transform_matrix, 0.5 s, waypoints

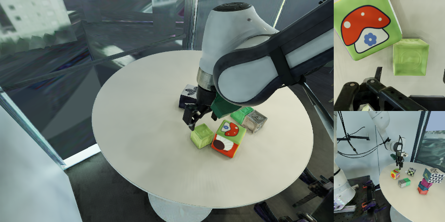R 563 149 81, 0 2 -100, 8 100 2, 87. Camera 319 455 523, 58 -39 -71, -56 -83 0
matrix: -0.997 0.078 -0.003 0.563 0.077 0.997 0.019 0.149 0.005 0.019 -1.000 0.081; gripper: 0.087

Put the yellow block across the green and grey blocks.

matrix: -0.996 0.092 -0.003 0.564 0.092 0.996 0.003 0.151 0.003 0.002 -1.000 0.045
